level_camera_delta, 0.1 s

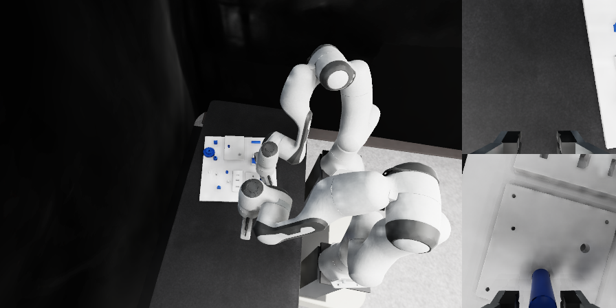R 159 1254 627, 0 100 0, -25 0 97, 31. L 69 1098 378, 0 100 0, 18 0 98, 27. Camera 1298, 0 85 53, 100 0 0

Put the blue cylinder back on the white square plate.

R492507499500499501499 L500500500
